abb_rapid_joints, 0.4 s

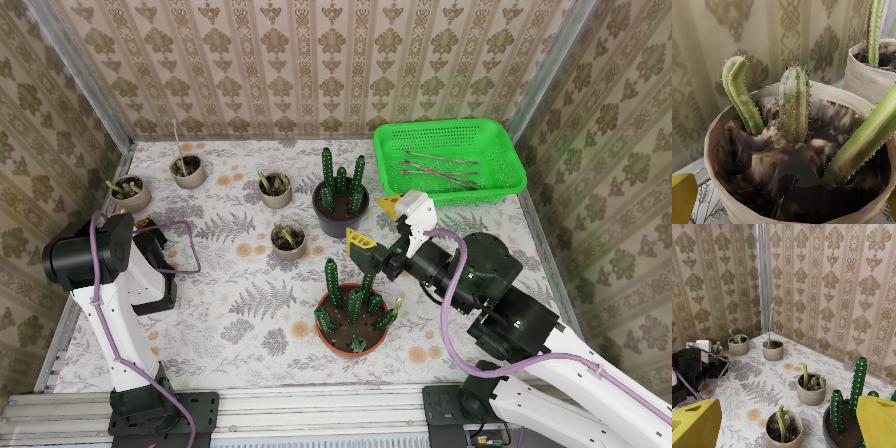R joints 46 44 43 -2 1 0, 222 -80 357, 71 70 -4, 70 -71 0, 69. L joints 11 127 31 83 -36 -7, 386 484 36, 65 74 -19, 75 -66 -2, 93. Camera -91 -12 840, 54 -3 -84, -3 -100 2
T_ROB_R: MoveAbsJ [45.5,43.6,43.3,-1.7,0.9,0.0], vmax, fine, tool0;
T_ROB_R: g_MoveTo 69.1;
T_ROB_L: MoveAbsJ [11.4,127.1,30.6,82.7,-36.3,-6.9], vmax, fine, tool0;
T_ROB_L: g_MoveTo 92.6;

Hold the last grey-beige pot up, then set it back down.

T_ROB_R: g_MoveTo 70.4;
T_ROB_L: MoveAbsJ [2.8,112.3,19.2,77.3,-38.1,-6.8], vmax, fine, tool0;
T_ROB_L: g_MoveTo 93.0;
